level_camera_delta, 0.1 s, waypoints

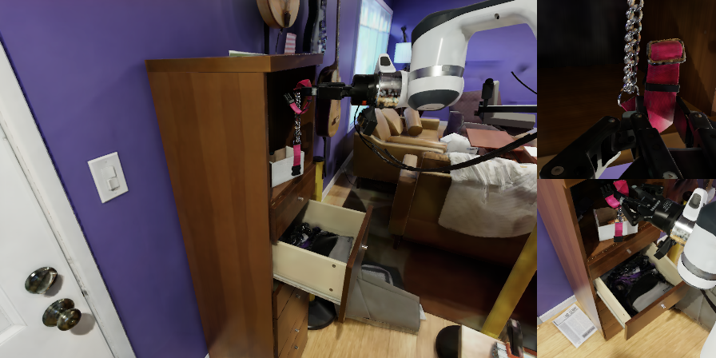R 97 94 709, -98 0 21, -21 0 -98, 28. Camera 385, -1 44 90, 100 3 0

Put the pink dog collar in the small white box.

R464494549500501500472
